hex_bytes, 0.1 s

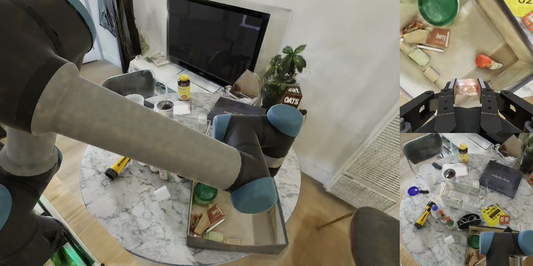R 199 546 333, 0 100 -1, 70 1 72, 31. Camera 729, 3 68 73, 100 -4 0

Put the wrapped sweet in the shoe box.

7F6806933800800800FEF
